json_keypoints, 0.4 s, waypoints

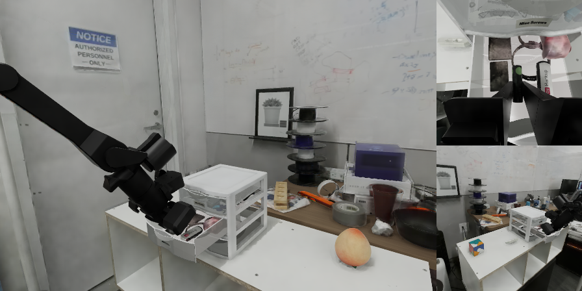R 476 -55 94, 55 -3 -84, -4 -100 0, 12. Camera 149 -480 390, 75 64 -19, 64 -77 -4
{"arm": {"points": [409.8, -52.0, 194.4, 476.4, -39.2, 94.2, 475.1, -71.0, 94.3]}}

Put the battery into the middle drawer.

{"arm": {"points": [410.7, -50.6, 188.2, 477.1, -30.7, 87.5, 475.3, -77.5, 87.9]}}
